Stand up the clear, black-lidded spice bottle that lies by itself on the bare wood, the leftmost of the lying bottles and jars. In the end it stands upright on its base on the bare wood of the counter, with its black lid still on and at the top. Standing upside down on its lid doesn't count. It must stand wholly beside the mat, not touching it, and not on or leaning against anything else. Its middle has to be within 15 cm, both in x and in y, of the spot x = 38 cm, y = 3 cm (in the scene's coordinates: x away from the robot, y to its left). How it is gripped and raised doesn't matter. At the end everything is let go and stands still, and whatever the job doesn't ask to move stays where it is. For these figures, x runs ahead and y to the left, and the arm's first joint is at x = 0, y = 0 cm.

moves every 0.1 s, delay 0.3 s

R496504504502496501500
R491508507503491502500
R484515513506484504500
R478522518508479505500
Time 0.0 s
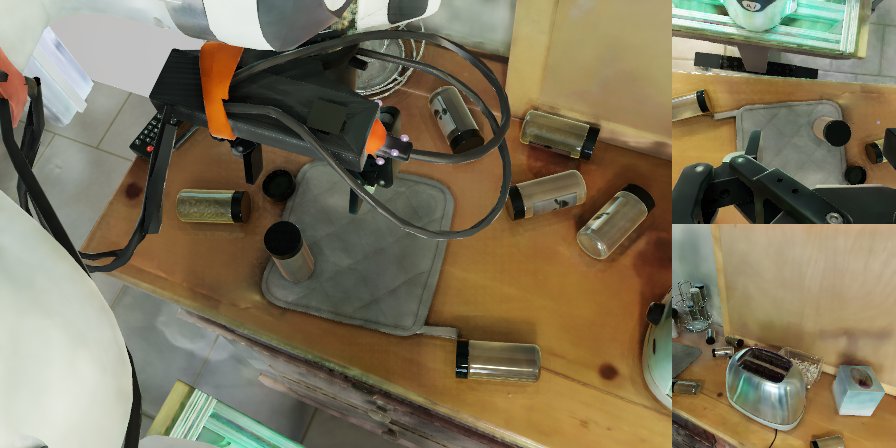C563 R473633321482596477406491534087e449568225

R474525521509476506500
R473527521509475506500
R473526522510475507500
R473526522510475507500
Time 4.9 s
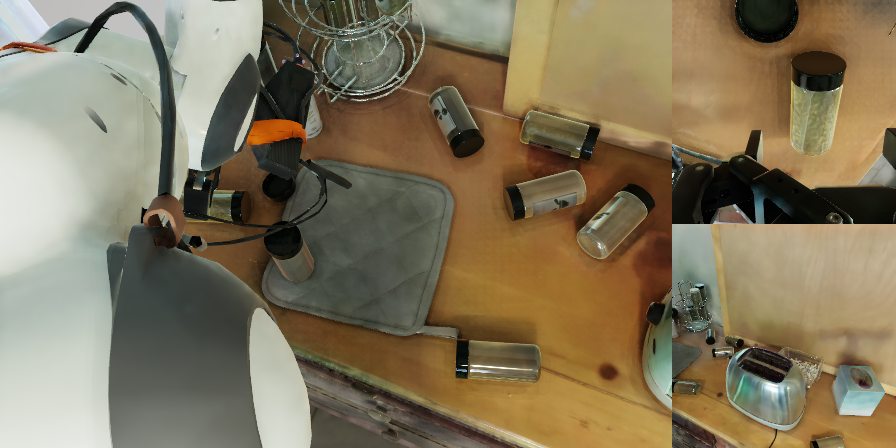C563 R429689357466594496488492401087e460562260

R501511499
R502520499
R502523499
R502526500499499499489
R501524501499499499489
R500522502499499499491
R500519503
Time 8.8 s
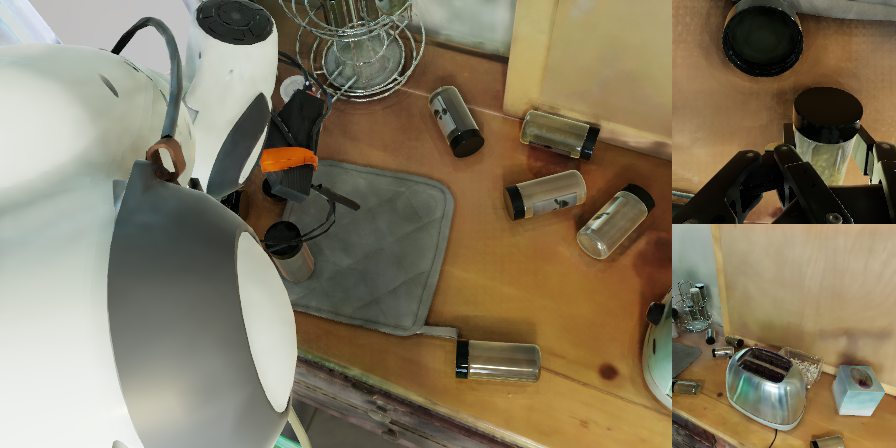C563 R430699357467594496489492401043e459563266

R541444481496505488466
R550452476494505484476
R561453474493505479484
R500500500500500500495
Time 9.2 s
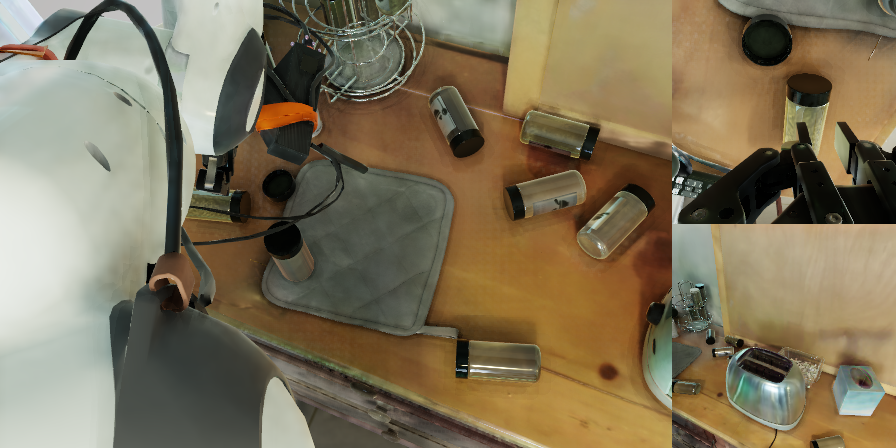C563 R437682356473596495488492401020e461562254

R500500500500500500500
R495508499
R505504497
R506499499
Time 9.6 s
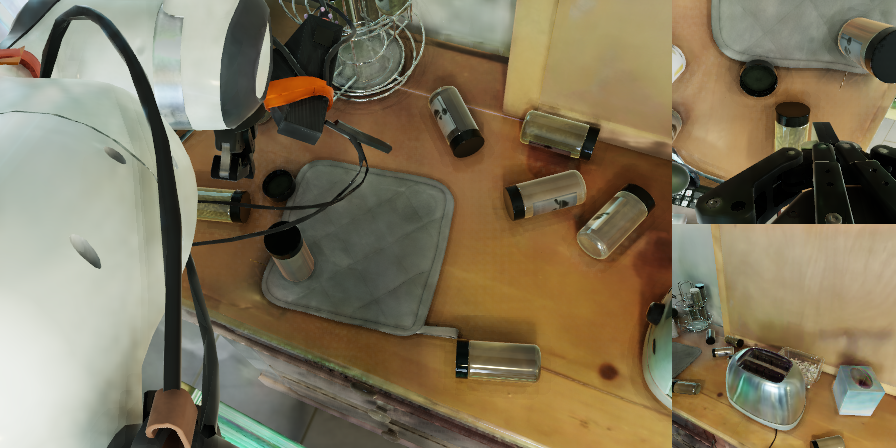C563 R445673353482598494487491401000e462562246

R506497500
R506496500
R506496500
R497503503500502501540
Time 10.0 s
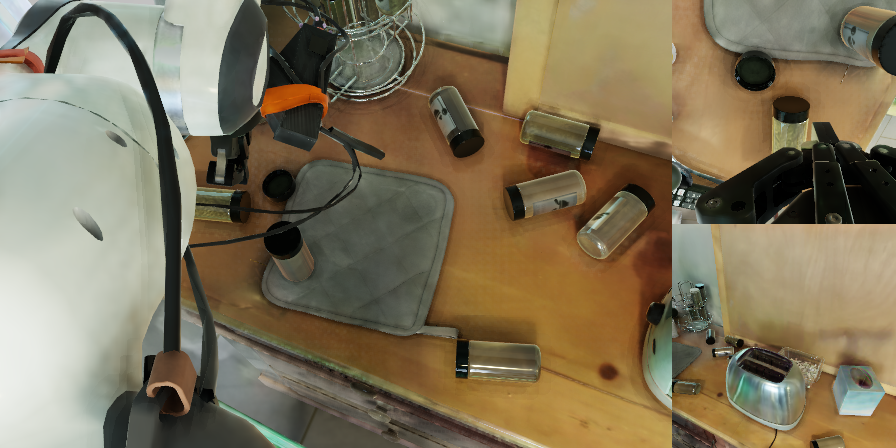C563 R444676353481598492487490401000e462562248

R488509506500502503540
R478518509500503506540
R470524510500504508540
R469526509500503508540
R473524507500502507540
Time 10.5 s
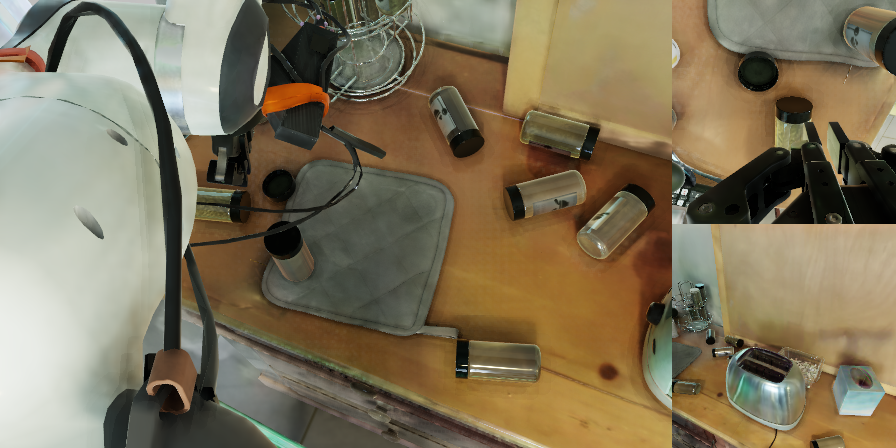C563 R444676354480598493486491401017e462562249

R479521504500502506540
R483519503500502506536
R486517501500501505527
R488515500500501504517
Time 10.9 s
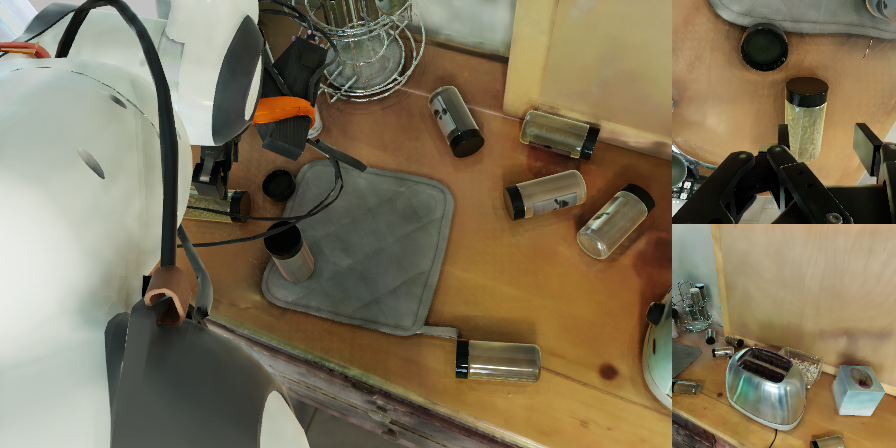C563 R437682357475597495484490402055e461562254

R488513500500501504508
R488512500500501504500
R488512500500501504500
R489512499500500504500
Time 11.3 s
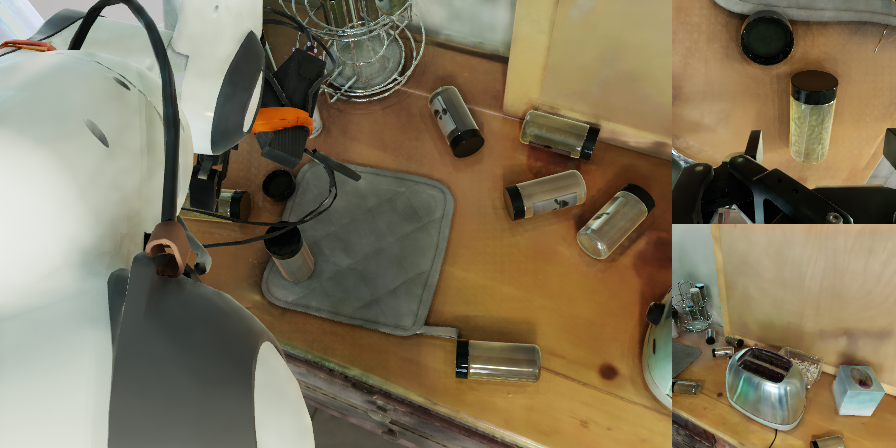C563 R434686358471596495483490402087e461562258

R491510499500500503500
R493508498
R493506498
R493504498
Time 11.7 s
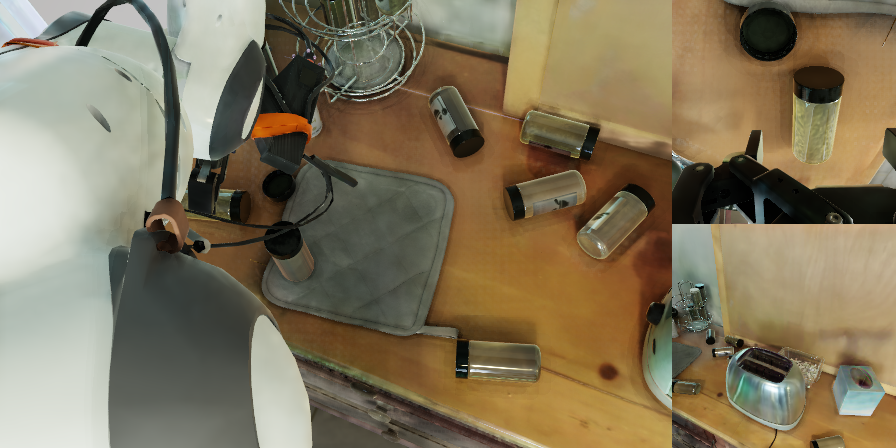C563 R433688358469595495482490402087e460562260

R493503498
R493503498
R495503498
R497503498
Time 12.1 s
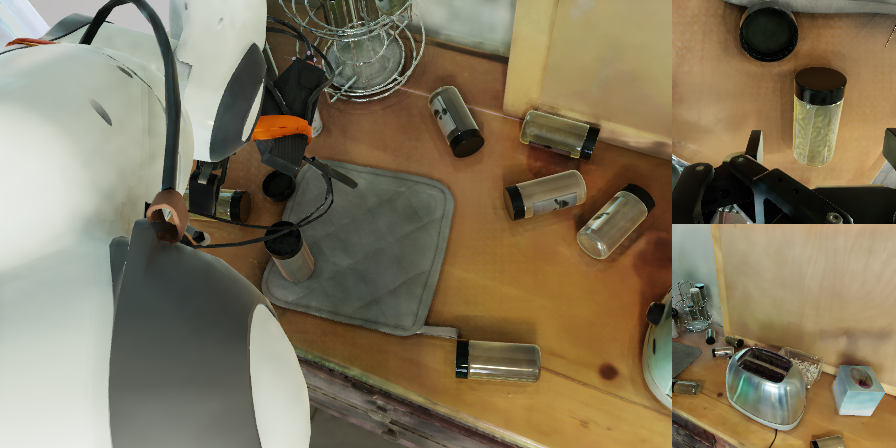C563 R433689358469595495482489402087e460562261

R499502499
hold
hold
hold
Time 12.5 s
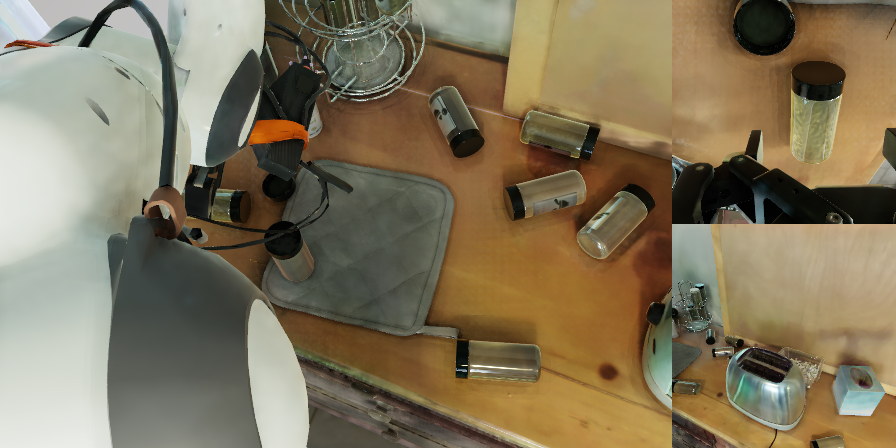C563 R431690358468595495482489402087e460562261

hold
R499510500
R498519499501500501500
R497523498
R498525497
R499522498
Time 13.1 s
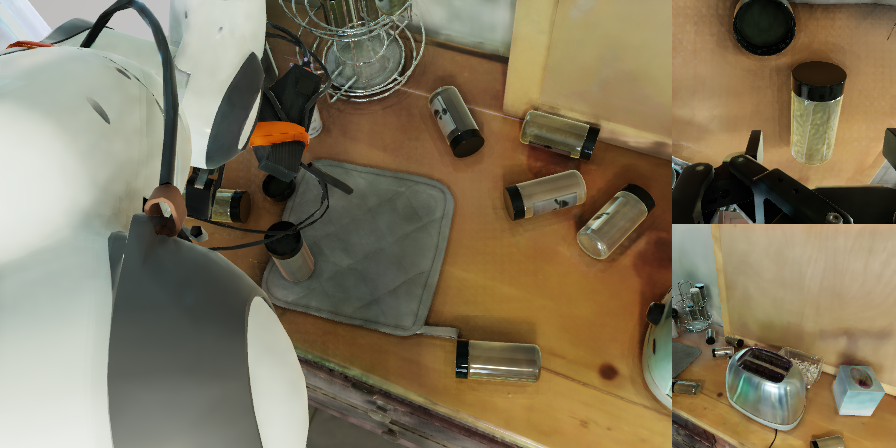C563 R431691358467594496482490402087e460562262

R499518499
R499514500
R498511500
R498510499
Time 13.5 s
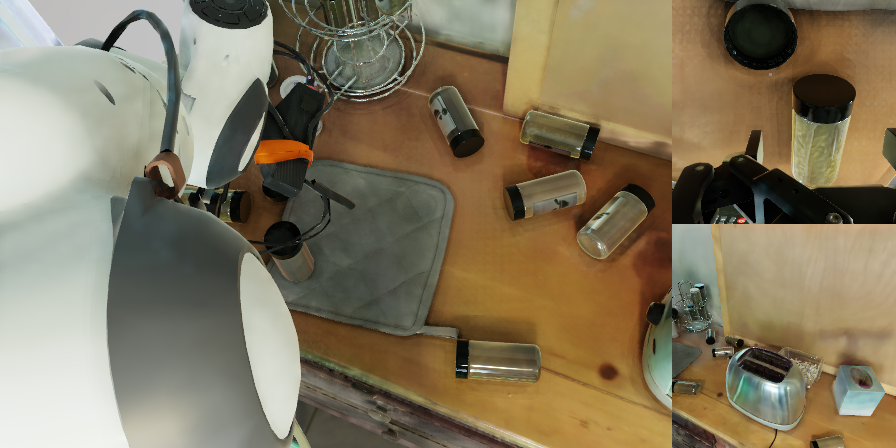C563 R430698357467594496482490402087e459563266

R498507499
R498508499500500501491
R498508499500500501491
R499506499500500500493
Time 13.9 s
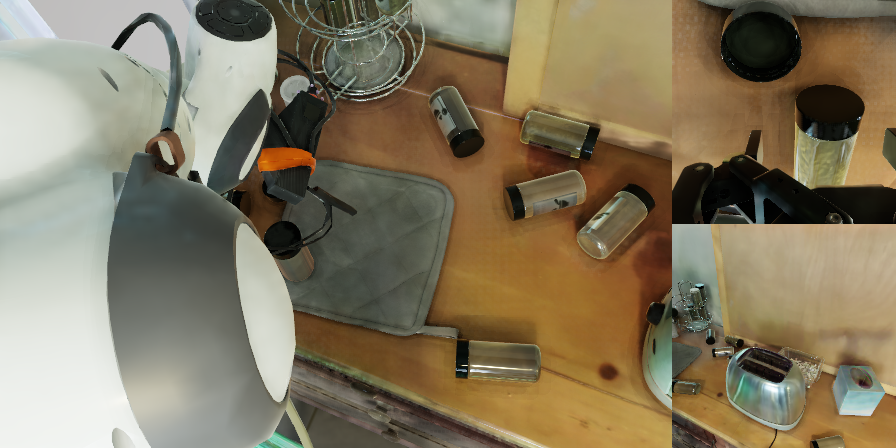C563 R430701357467594496482490402087e458563269

R499504499500500500492
R498502500500499500492
R498501500500499500494
hold
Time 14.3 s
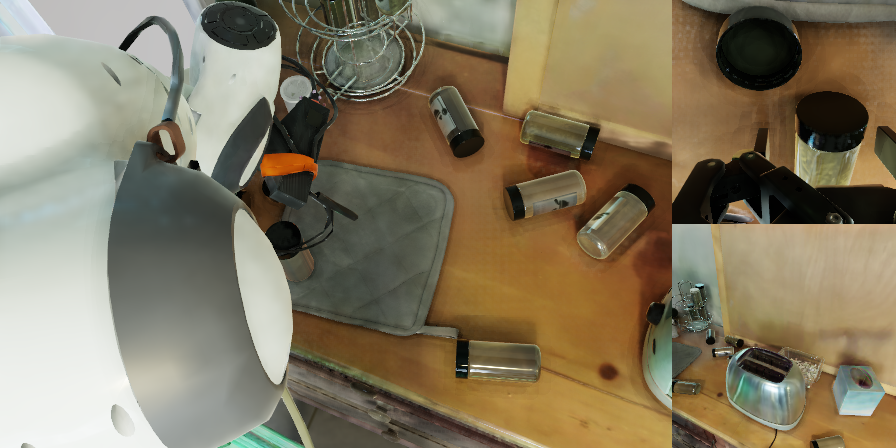C563 R430703357466594497482490402077e458564270

hold
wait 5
R500499501500500500460
R500499501500500500460
R500499501500501500460
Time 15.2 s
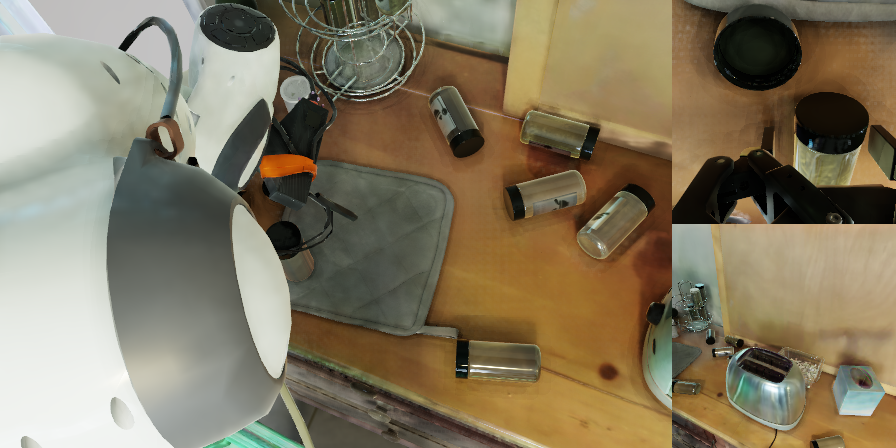C563 R430704357466594496483490402070e458564271

R500499501500501500460
R500500499500500500460
R500500499499500500460
R500500499499500500460
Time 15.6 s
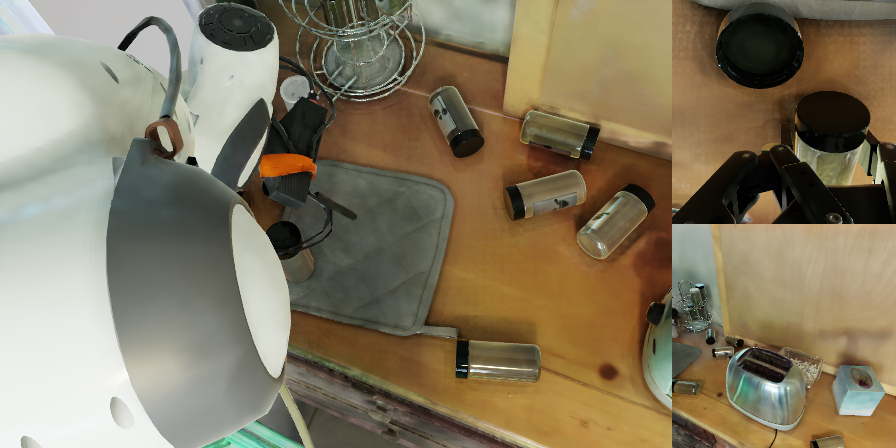C563 R430703357466594497483490402045e458564271

R500500499499500500460
hold
hold
hold
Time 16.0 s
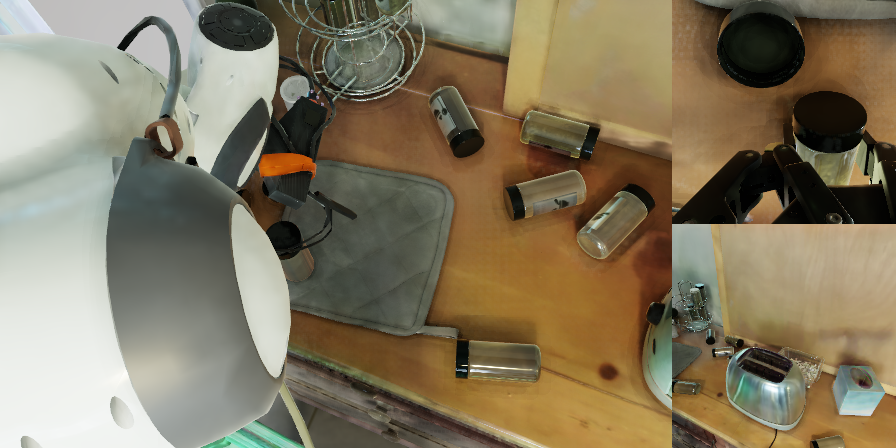C563 R430703357466594497483490402043e458564271

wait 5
R503482498
R505464497
R515444496500501497490
R523428493500501494490
R536423488500502490490
R545425483499502486490
R554435479498503483490
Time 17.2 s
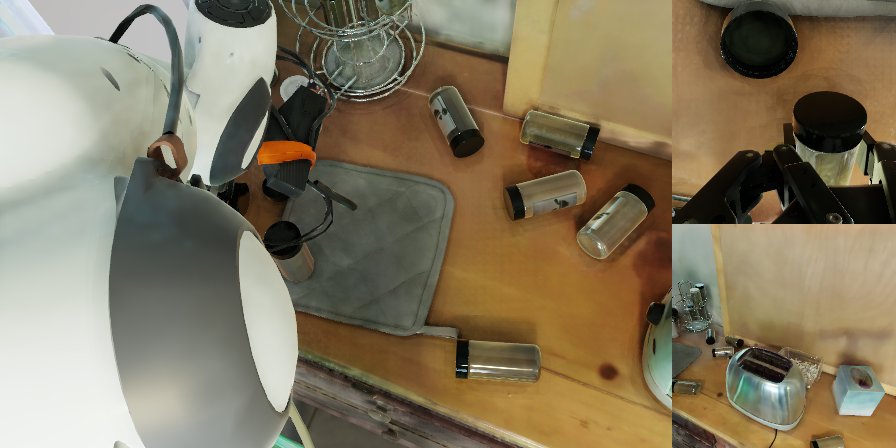C563 R431697357468594493483487402043e459563266

R559445477497503480490
R556458479497503480490
R550468482497503481490
R545475484497502482490
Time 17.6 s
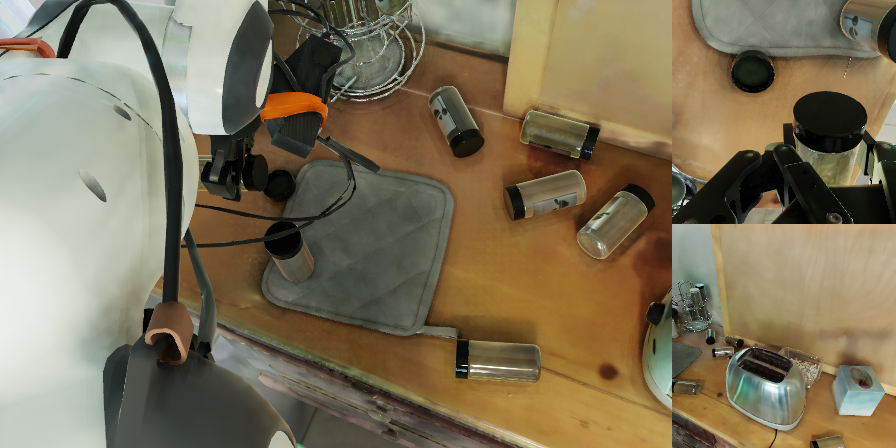C563 R445677353481598490480486403043e461562250

R544480485497502481490
R545483486497502481490
R541485487498502482490
R542487487497502482490
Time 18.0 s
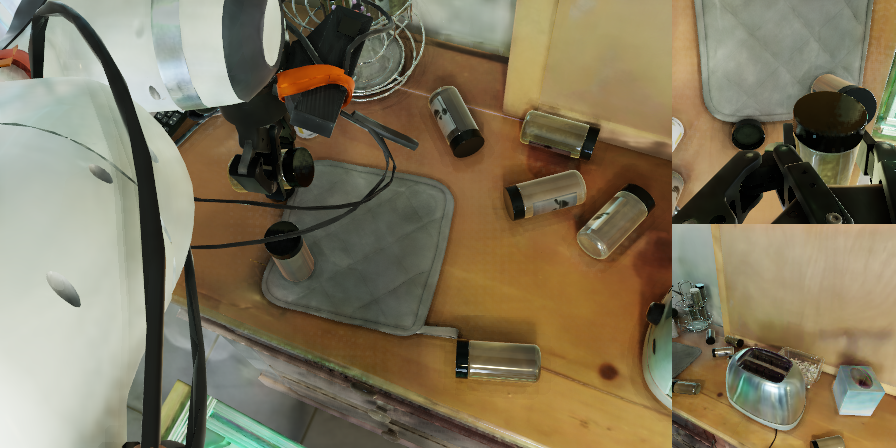C563 R461668346499599485474485405043e460563243

R543488487497502481490
R538490489498501483490
R539493489497501482490
R541496488497502480490
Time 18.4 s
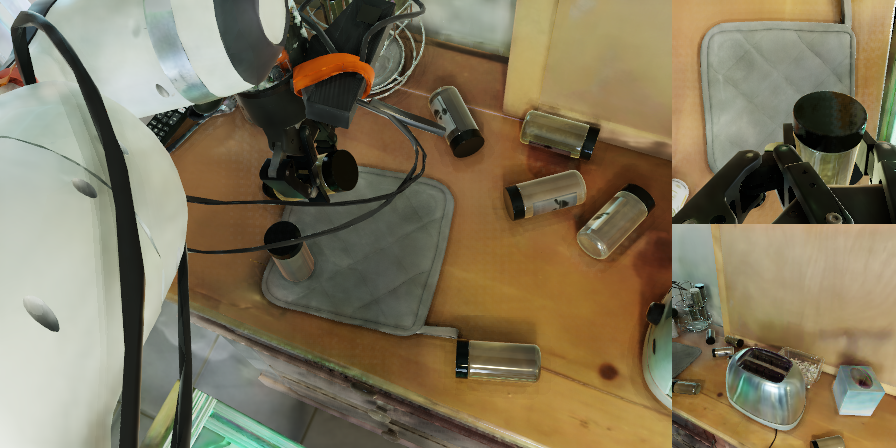C563 R474665342517596479469485406043e459563242

R534498489497501483490
R535503489497501482490
R538506488496501480490
R530506490497501483490
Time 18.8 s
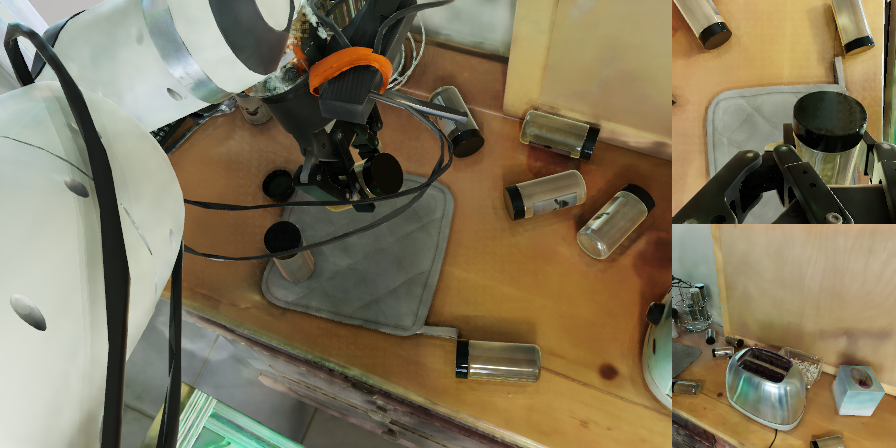C563 R486663338534590474464486408043e458563242

R532510490496501482490
R535512489495502480490
R527510492496501484490
R528515492496501482490
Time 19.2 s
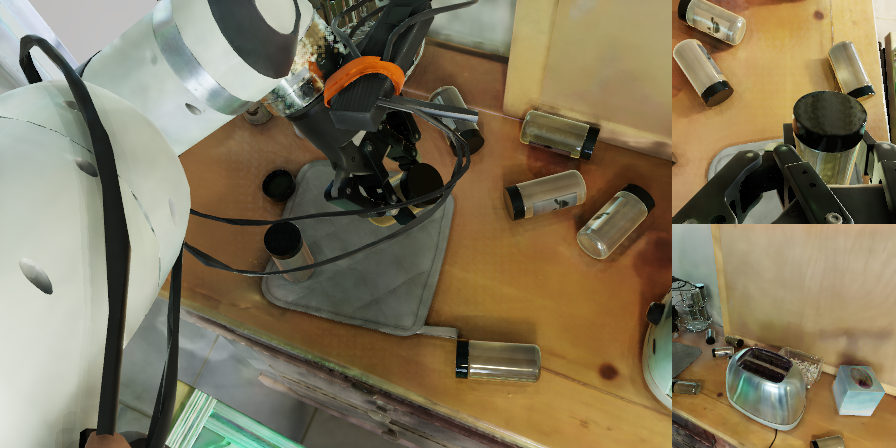C563 R497664334549581468460489409043e457563245

R530518492496501480490
R533524491495501476490
R532530490494502475490
R526535493493502476490
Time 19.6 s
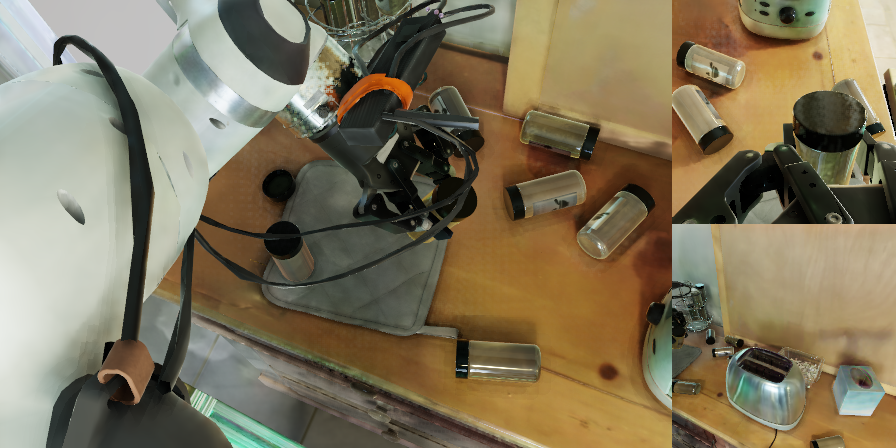C563 R507668330562569463456491411043e457562252

R520534496494501478490
R514530500495501481490
R509525504497500486490
R505520507498500491490
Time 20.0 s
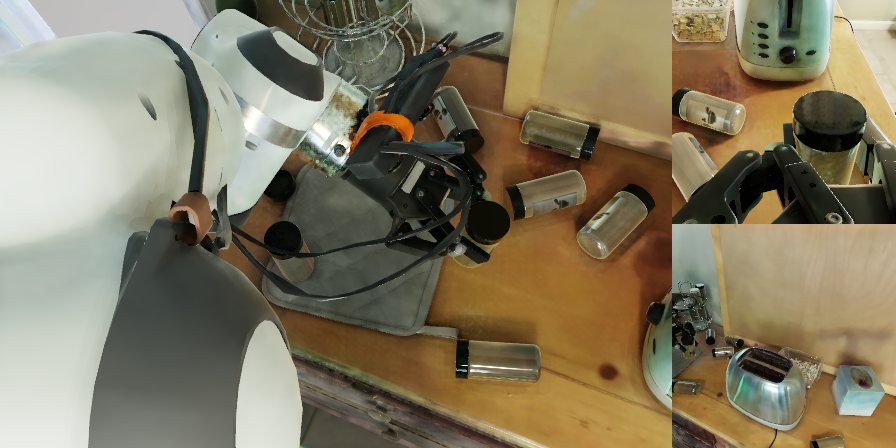C563 R516676326575550456452496413043e460563266

R503515507499499494490
R502510506500499496490
R502508505500499496490
R502507505500499496490
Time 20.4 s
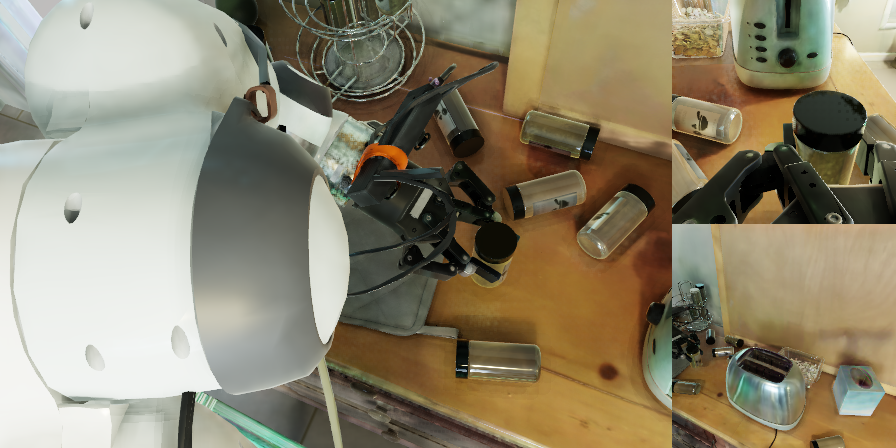C563 R519684325580537453450498413043e463566281

R502507504500499496490
R502508504500499497490
R501505504
R501502504
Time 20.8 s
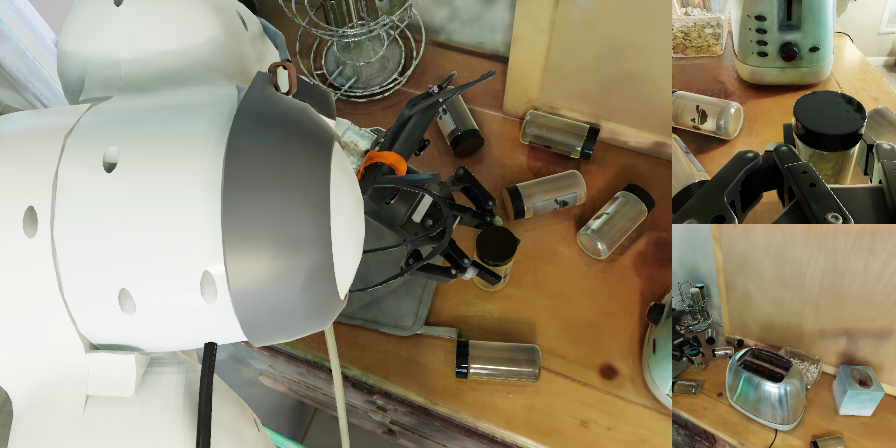C563 R519687325581535452450499414043e465568286

R501500504
R501498503
R501498503
R501498502
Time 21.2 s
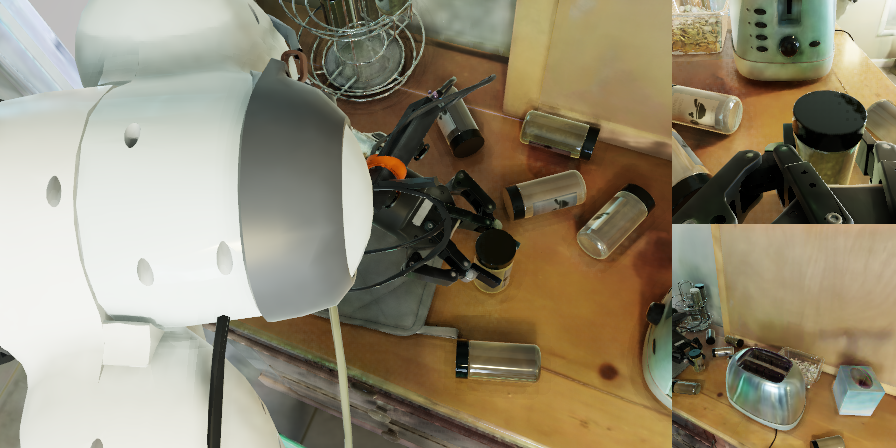C563 R520690325581534452449499414043e465570289

R500498501
hold
hold
hold
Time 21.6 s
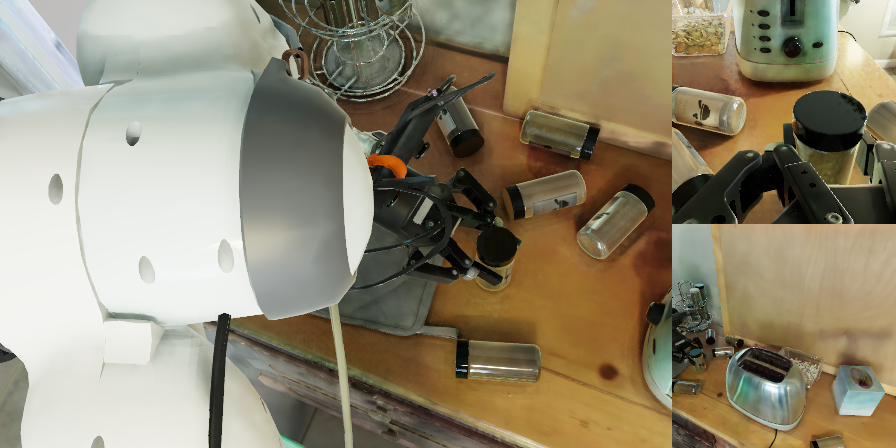C563 R520689326582533452450500414043e465570289

hold
hold
hold
R501503499
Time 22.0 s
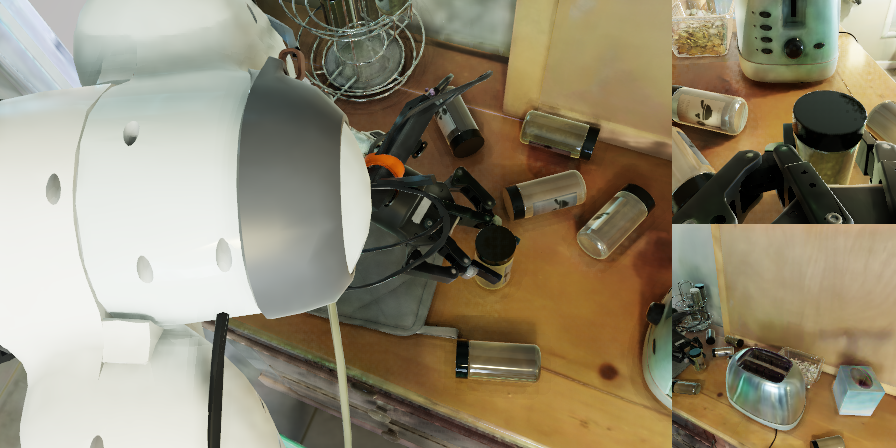C563 R520689326582533453450500413043e465570289

R500506499
R500507500
R500509500
R500511500
R500512501
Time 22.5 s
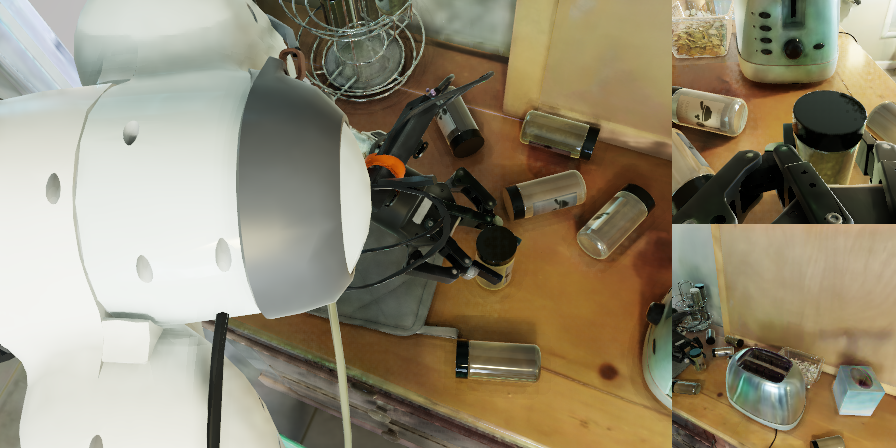C563 R520689326582533453450500413043e465570289

R499513501
R499513502
R499514503
R499516503
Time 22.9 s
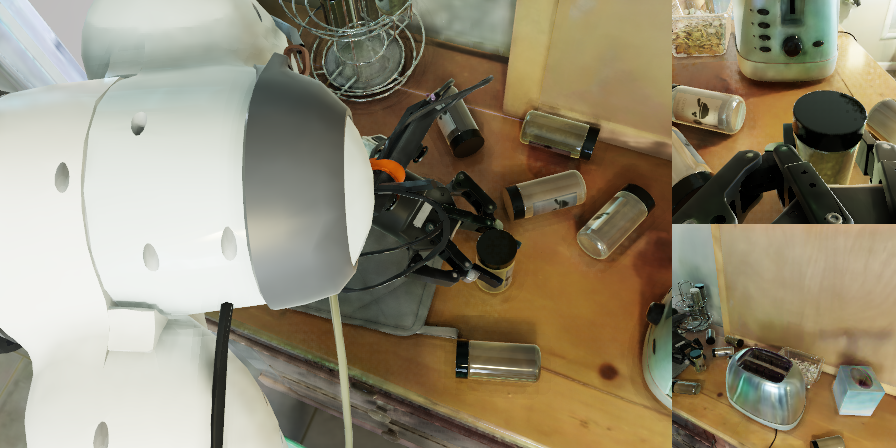C563 R520691326582532453450500413043e466570290

R499518503
R500500500500500500490
hold
hold
hold
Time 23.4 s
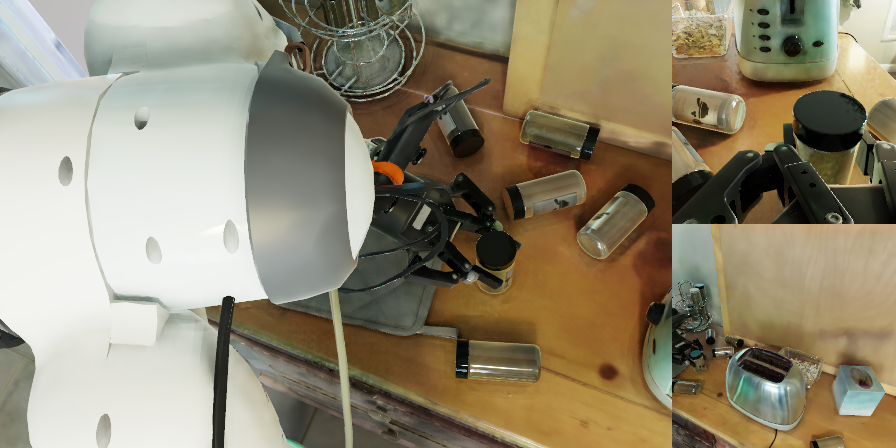C563 R520691325583531453450500413043e466571291

R500500500500500500521
R500500500500500500521
R500500500500500500521
R500500500500500500514
hold
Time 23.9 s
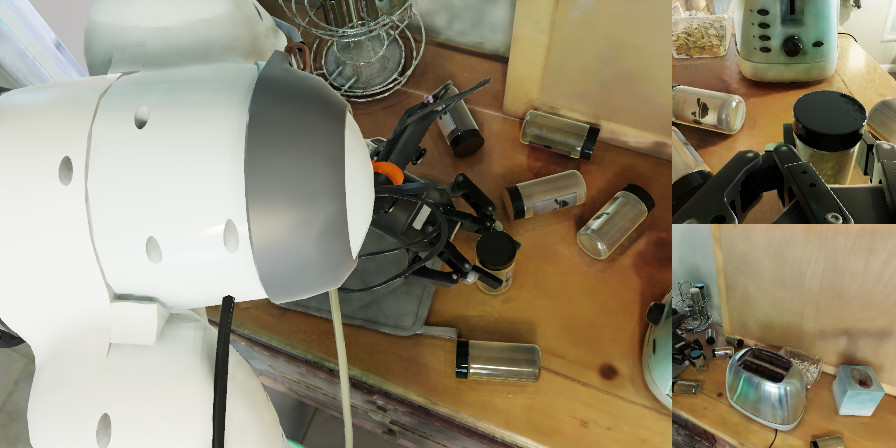C563 R520691325583531453450500413050e466571291

hold
hold
hold
hold
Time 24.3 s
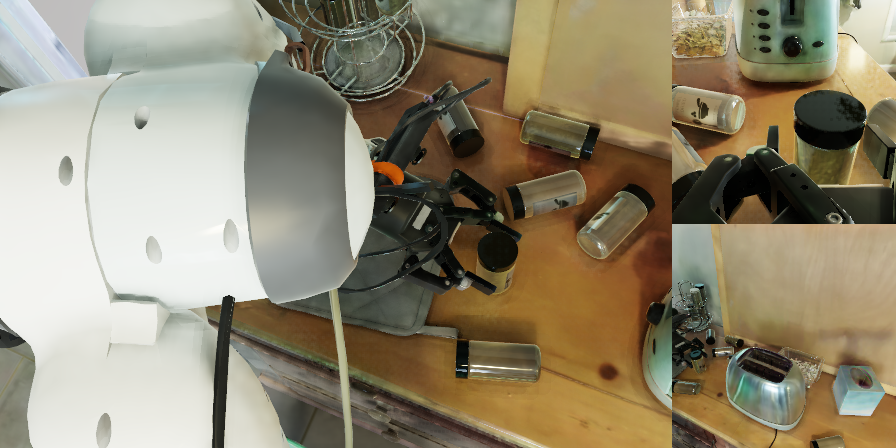C563 R520691325583531453450500413064e465571291

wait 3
R496493502500500500516
R493486504500500500516
R485470508500500500521
R477456511500500501511
R470446512499500502507
R466442512499501503500
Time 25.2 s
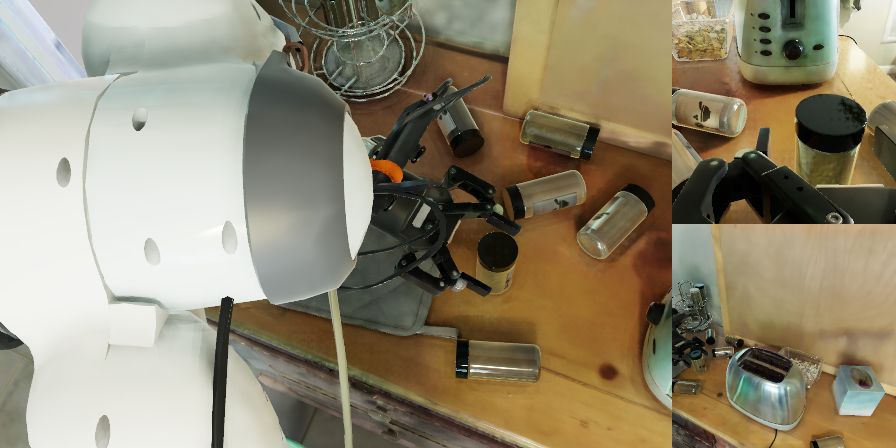C563 R520689326583530453451501413078e465570290

R474458507499501504500
R483476502499501504500
R491492497499501504500
R495500495498502503500
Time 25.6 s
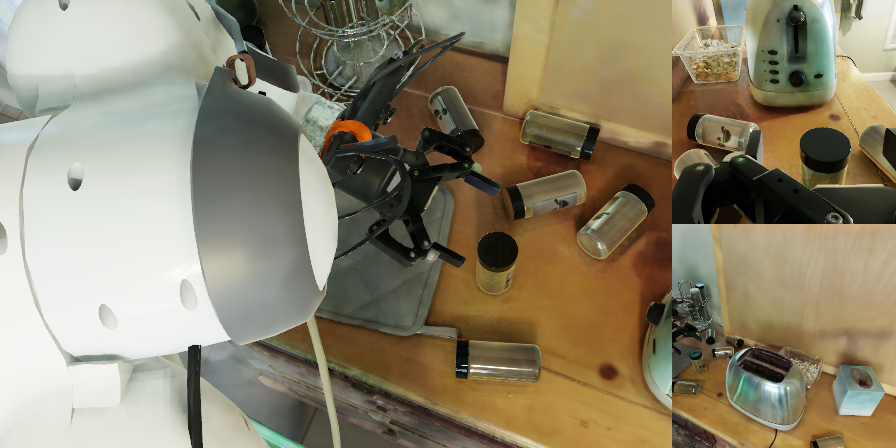C563 R514675331584528454451503413087e461567283

R495503494497502503500
R495503494497502503500
R496503496498501503500
R498502498
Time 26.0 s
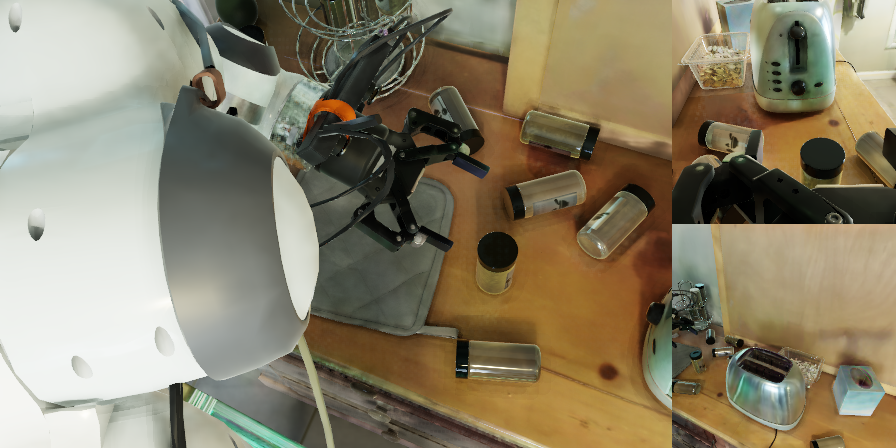C563 R512670332584530455452503413087e460566279

hold
hold
hold
hold
